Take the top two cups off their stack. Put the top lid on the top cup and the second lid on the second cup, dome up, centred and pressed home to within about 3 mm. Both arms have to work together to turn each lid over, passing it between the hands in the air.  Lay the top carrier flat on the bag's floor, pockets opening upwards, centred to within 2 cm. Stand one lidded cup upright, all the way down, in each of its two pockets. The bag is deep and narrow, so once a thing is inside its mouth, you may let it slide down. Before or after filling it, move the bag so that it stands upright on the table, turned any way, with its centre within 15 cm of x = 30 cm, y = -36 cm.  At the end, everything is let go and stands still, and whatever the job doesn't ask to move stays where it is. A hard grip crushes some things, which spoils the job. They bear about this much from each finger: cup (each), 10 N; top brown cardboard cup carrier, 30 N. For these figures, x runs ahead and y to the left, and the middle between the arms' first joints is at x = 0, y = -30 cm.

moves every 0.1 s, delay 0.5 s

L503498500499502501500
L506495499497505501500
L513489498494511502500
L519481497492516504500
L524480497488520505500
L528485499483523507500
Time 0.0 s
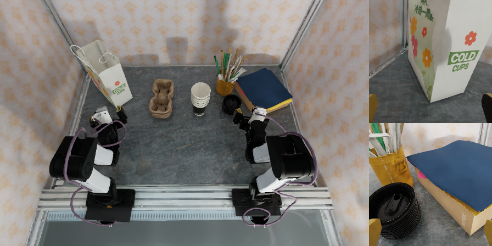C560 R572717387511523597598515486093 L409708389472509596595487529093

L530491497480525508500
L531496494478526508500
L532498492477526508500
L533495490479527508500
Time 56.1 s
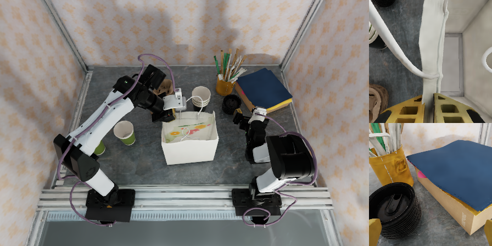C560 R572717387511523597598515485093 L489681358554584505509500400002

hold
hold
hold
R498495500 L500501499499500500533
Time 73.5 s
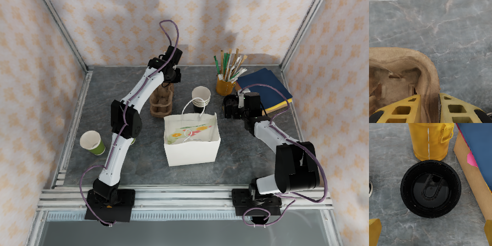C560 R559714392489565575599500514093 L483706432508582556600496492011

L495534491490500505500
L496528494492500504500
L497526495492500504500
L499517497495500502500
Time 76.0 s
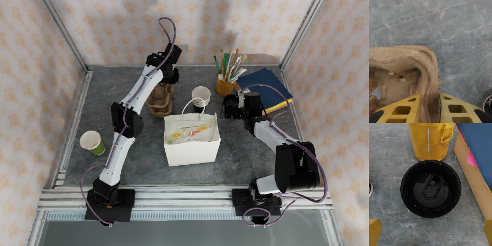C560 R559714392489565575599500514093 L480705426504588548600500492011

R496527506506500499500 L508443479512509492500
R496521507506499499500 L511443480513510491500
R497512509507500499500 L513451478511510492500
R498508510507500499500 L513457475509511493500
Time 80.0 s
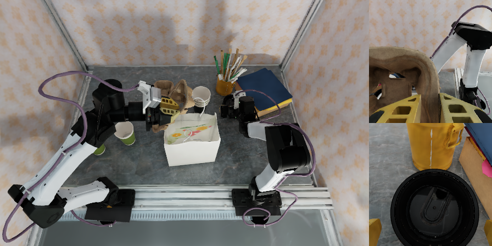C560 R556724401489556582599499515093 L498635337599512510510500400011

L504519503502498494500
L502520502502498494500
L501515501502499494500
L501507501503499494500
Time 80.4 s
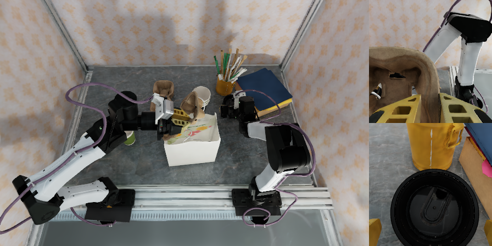C560 R556724401489556582599499515093 L505646334599513507507498400011

L501502500503499494500
L501501500503499494500
L501500500502499494500
L501498500502499495500
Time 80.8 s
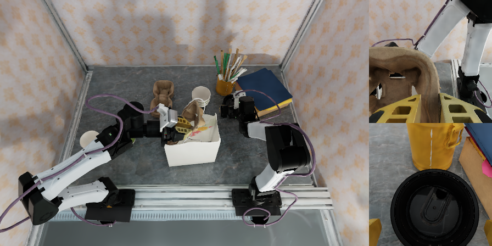C560 R556724401489556582599499515093 L506658334599514508508497400011

L501496500502499495500
L501496500501499495500
L501498500501500496500
L501499500501500496500
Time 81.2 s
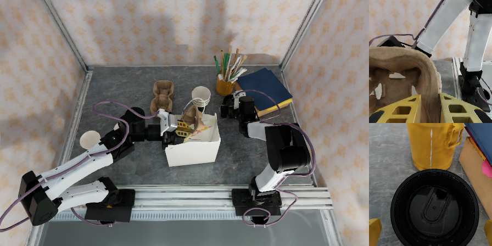C560 R556724401489556582599499515093 L506664335599513508509498400011

L501497500501500496500
L501496499500500496500
L502494499500500497500
L502493499500500497500
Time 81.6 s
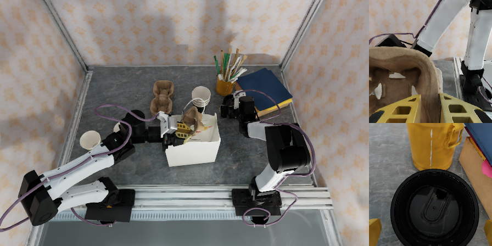C560 R556724401489556582599499515093 L506666335599512509509499400011

L501493500500500497500
L501493500500500497500
L501494500
L501496499
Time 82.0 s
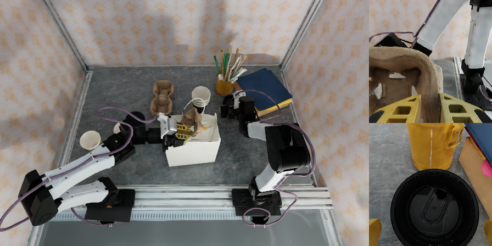C560 R556724401489556582599499515093 L506668335599511509509500400011

L501498499
hold
hold
hold
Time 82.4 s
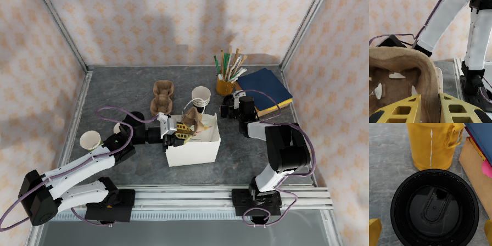C560 R556724401489556582599499515093 L506667335599510509509500400011

hold
R500500500500500500495 L500501501500499500527
R500500500500500500495 L500501501500499500527
R500500500500500500493 L500501501500499500515
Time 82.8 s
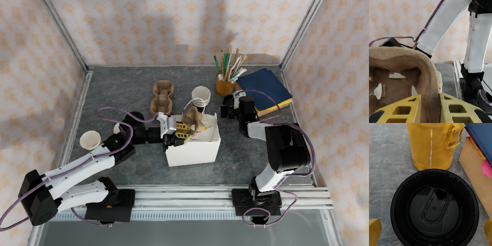C560 R556724401489556582599499515093 L506666334599508509509500400011

R500501500500500500493
R500500500500500500493
R500500500500500500495
R500500500500500500495
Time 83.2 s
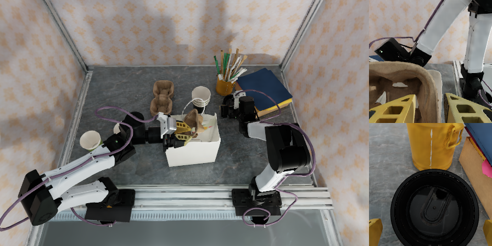C560 R556724401489556582599499515089 L506666334599508509509500400029

R500501500500500500506
hold
hold
hold
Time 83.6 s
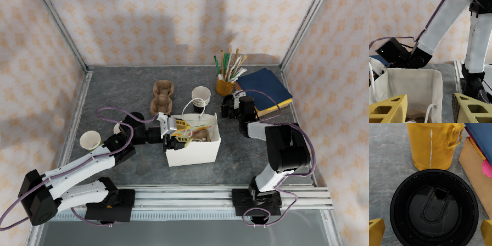C560 R556724401489556582599499515086 L506666335599508509509500400037

hold
R500496500 L495493499
R500492499 L490485499
R500481498 L481471499498499500540
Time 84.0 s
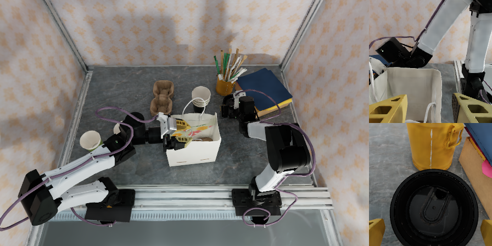C560 R556724401489556582599499515086 L506666335599508509510500400037

R500470497 L474461500495498500540
R500458494499500505500 L473456503489495498529
R500453491498500509500 L475460502483494498509
R501457484495501516500 L478471504477493498505
R501462478492500522500 L480477508473491498500
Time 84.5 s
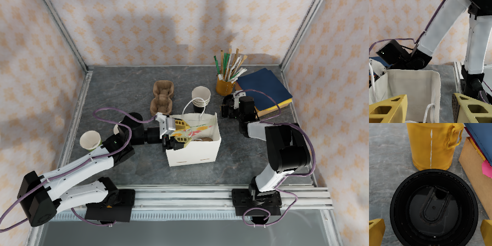C560 R556723401489556582599499515086 L505664334599507510510500401047

R499464478491500526500 L479477510472488497500
R493463481490500528500 L479475511472487496500
R483462486491499528500 L479475513474486495500
R479461489491499528500 L479478515475485495500
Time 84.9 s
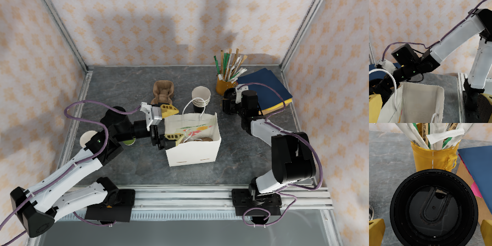C560 R555710401486552584599502515086 L497649336598501518518494402085

R483470490492499523500 L484486513479488497500
R482469491492500523500 L487489518480489496500
R480466492492500523500 L489491522480489494500
R482468493494500520500 L491494522482490494500
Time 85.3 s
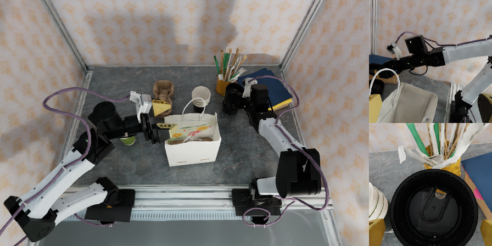C560 R554696398475550583596524514085 L492640338596501527526471408085

R480464493495499521500 L494495526482491493500
R477465492494498522500 L496494530482490491500
R479468492494499520500 L498493529485491491500
R477464492494499521500 L498489530487491489500
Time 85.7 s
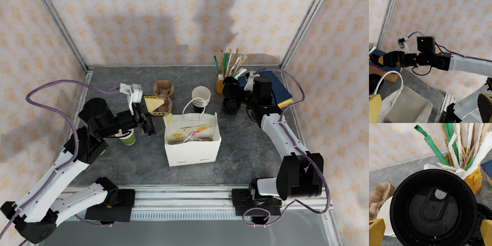C560 R549686398465548581588545512085 L488634341593500537532453418085

R475465491494499521500 L497485531488491487500
R477468491494499520500 L495482529490491487500
R475467489494499520500 L496482528490491487500
R473466488494499520500 L497482529490491488500
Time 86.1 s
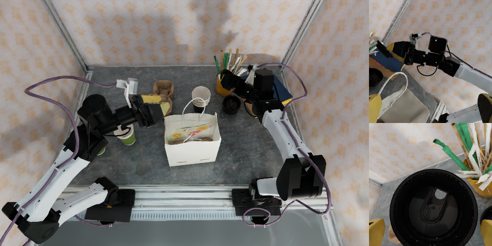C560 R544675399457542580578561510085 L486634348590501544535437431085

R472464487494499520500 L497481530490491488500
R472462486495499520500 L496480531490490487500
R474462487495501520500 L495481531490490487500
R475462487495502519500 L495481530490490487500
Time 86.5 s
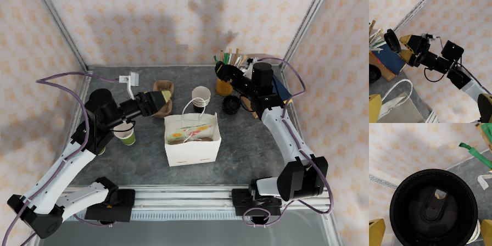C560 R536664398450535579566575509085 L487635356586501551533424445085

R475459488496502520500 L495481531490490487500
R477457490496503520500 L495481531490490487500
R479458492496504520500 L495482532490490487500
R476459494497504520500 L494482533489490487500
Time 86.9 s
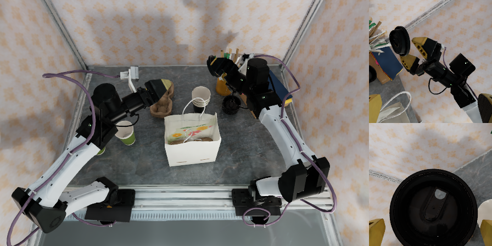C560 R526654395442528577551586507085 L487634363582500557529414458085

R473464497497504520500 L494483533489490487500
R474471501497504518500 L494484531490490487500
R476478504497505515500 L495486529490491489500
R481481505498505513500 L495487526492492490500
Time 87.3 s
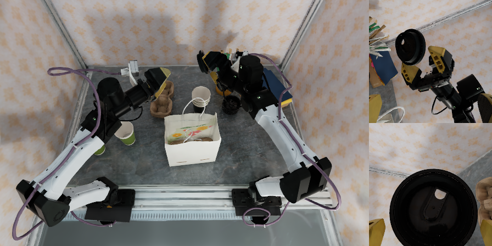C560 R516644391437520575534594504085 L487633371577499564522407472085

R485482505499505512500 L495487524493493492500
R488484505500504510500 L494490520494494493500
R491485505501504509500 L495492518495494495500
R494486504501503507500 L495495516496495496500
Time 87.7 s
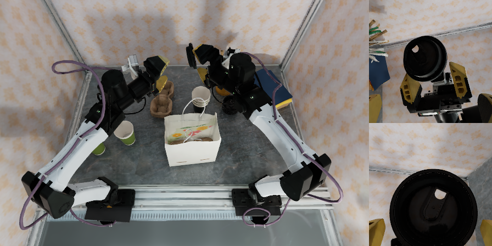C560 R505634388434512574518598501085 L487631379571499570513402486085

R495487504501503506500 L496495515496496497500
R495487504501503506500 L496495515496496498500
R494488503501502506500 L496494515497496498500
R493489503501502505500 L496496515496496499500
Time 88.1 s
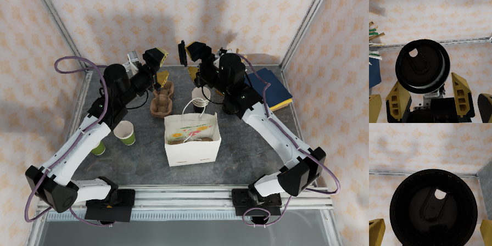C560 R498632389434508575509600498085 L486629383568499574505400494085

R495490503501502505500 L496500514496496499500
R498490503501502504500 L496501513497497500500
R500491503501502503500 L496502511497497501500
R501492503501502503500 L496502510498497502500
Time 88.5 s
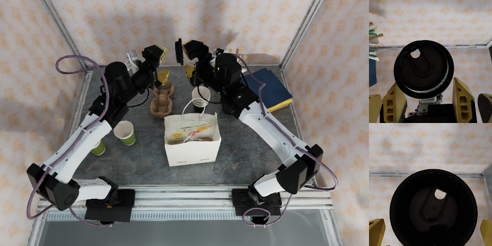C560 R496630389435505576505600497085 L486627385566498575501400497085

R501493503501502502500 L497502510498498502500
R501494502 L497502510498498502500
R501494502 L497502508498498502500
R501494502 L498503504
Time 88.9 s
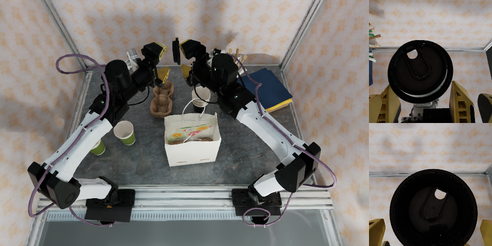C560 R494630389435504576503600497085 L486626387565498576499400498085

R501496501 L499502501
R500498501
hold
hold
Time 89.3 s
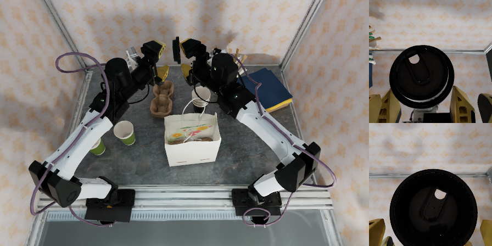C560 R494629389436503577502600497085 L486626389563499577499400499085

hold
hold
hold
L502500504
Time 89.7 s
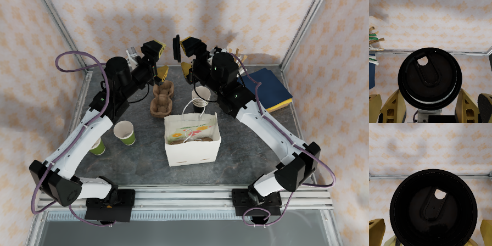C560 R494628390436502577501600498085 L485627389563501578500400501085

L504501507501499499500
L507502513501498499500
L509500514501498498500
L510496513503498497500
L508490507504499496500
L508487504505499496500
L508484503505500495500
L510485503505500495500
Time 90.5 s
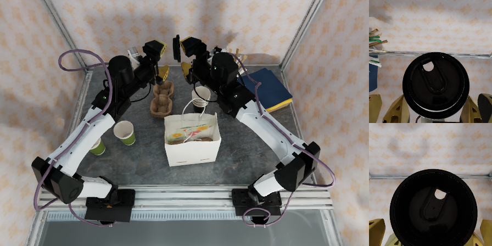C560 R494628390437502577501600498085 L486630392562503579501400503085

L512487503504501495500
L512488502504501496500
L512488501504501496500
L511488498504502496500
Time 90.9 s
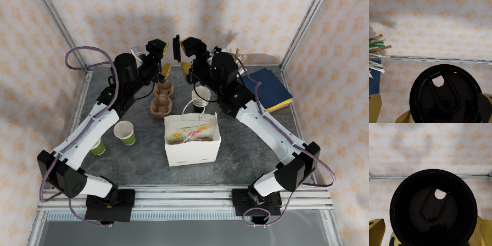C560 R494628390437502577501600498085 L487632397559505581502400505085

L510489496504503496500
L510489495503503496500
L510489495503503496500
L509489495503503496500
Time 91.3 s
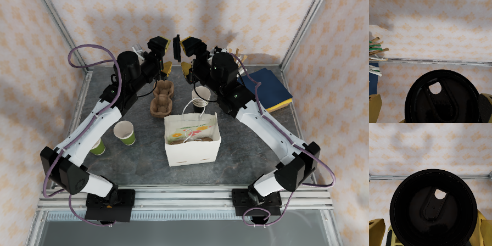C560 R494628390437502578501600498085 L488631399558504582501400504085

L510490495503503496500
L509491495503503496500
R499502499 L508493496503503497500
R499503499 L505496497501502498500
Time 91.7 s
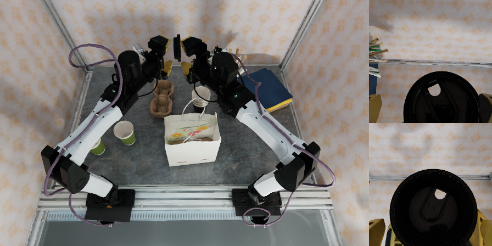C560 R494628390437502578501600498085 L488631400557503582501400503085

R500503500
R500502500 L499503501
R500502500 L499503501
R500502500 L499503500
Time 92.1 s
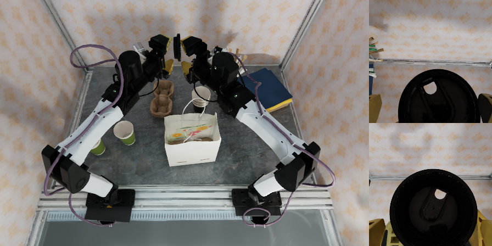C560 R494627390437501578500600499085 L490629399558500582499400501085

R500502500 L500503500
R500502500 L500503500
R500502500 L500503500
R500502500 L499503500
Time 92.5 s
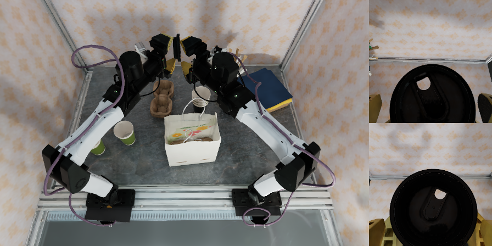C560 R494627390437501577500600499085 L491628398559498581497400500085

R500502500 L499503500
R500502500 L499503500
R500502500 L499503500
L499503500
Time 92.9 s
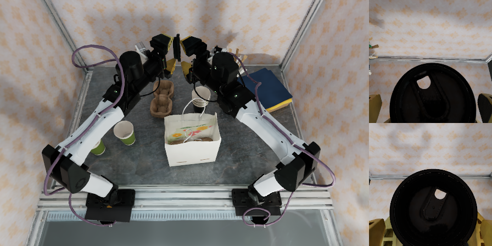C560 R494627390437501577500600498085 L491628398559498581497400500085

L499503500
L499503500
L499503500
L499503500
L499503500500500501495
L499503500500500501495
L500502500500500501490
L499502500500500501490
L499502500500500501490
L499501500500500501490
L499501500500500501495
L499501500500500501495
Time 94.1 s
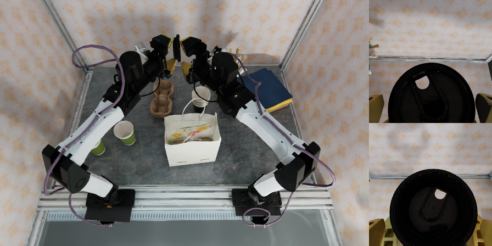C560 R494627390437502577500600498085 L491628398559498581497400500079

L499501500500500501495
L499501500500500501505
hold
hold
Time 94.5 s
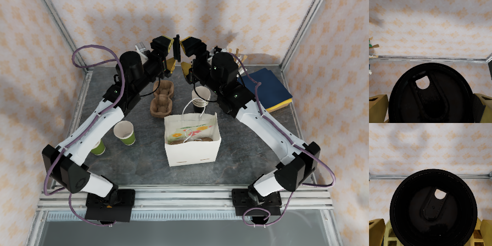C560 R494628390437502577501600498085 L491628398559498580497400500073

R501500500500500500514
R501500500500500500507
R501500500500500500505
hold
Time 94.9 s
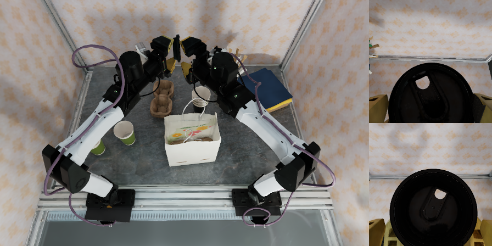C560 R494628390437502577501600498085 L491628398560498580497400500072

L501498499
L501498499
R503500499 L501498499
R505500498 L501498499
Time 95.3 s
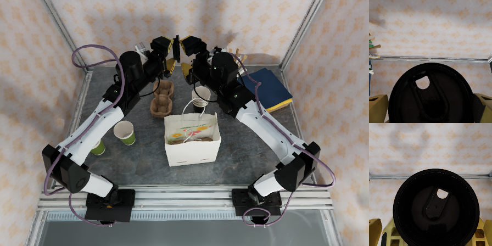C560 R494628390437502577501600498091 L491629398559500580498400501072

R513501495 L499498499
R521501491 L497498498500500500500
R533503486501499496500 L485501495499499505500
R544500485502499493500 L474504491498498509500
R537498487503499493500 L474502490499498508500
R535504487503497489500 L470504484499499511500
R534514488501496484500 L469510481498499514500
R537520491500496482500 L467516481496499516500
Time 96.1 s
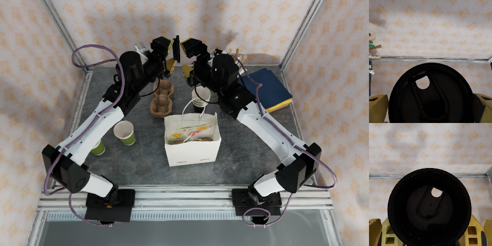C560 R496630389436504577502600497092 L491629398559500580499400501072

R537522489501496480500 L466521479495499517500
R535523487502495479500 L468526477495499519500
R531524487501495480500 L472528478495499518500
R527529490502496479500 L472529478495499519500
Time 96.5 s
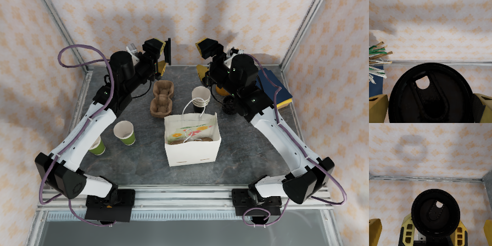C560 R508628386437505578507600500092 L482631396556507582508400503072

R524533491502496479500 L470530478495498519500
R521533492502497480500 L471527480495498518500
R522532494503498480500 L469527479495498518500
R522531494504498480500 L467527479495497519500
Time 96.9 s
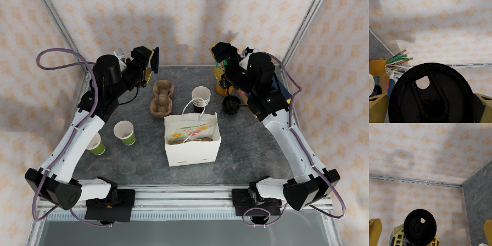C560 R521632386439515578524597501092 L471636391552519584524403507072

R522528495504499481500 L468527480495497518500
R522528495505499481500 L468528479495497519500
R523529496505499480500 L465529479495496520500
R523527496505500481500 L466528481496495520500
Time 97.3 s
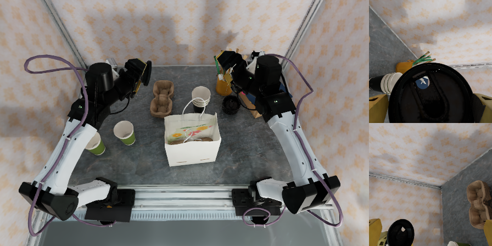C560 R529641386442526578542591501092 L462644384546531583540409512072

R525527498505501480500 L464527481496495520500
R526528498505501479500 L463528480496494521500
R526526499505502480500 L463526482496494520500
R528527499506502480500 L463527481495494520500
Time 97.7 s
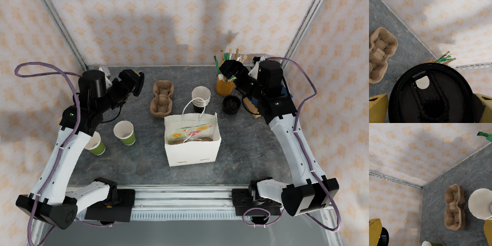C560 R535651386447534578558582504092 L454652378539542582554418516072

R529527500506502479500 L461527481495494521500
R527523500507502480500 L463526481496495520500
R526521503508502480500 L463527480496495520500
R527520504509502479500 L463528480496495520500
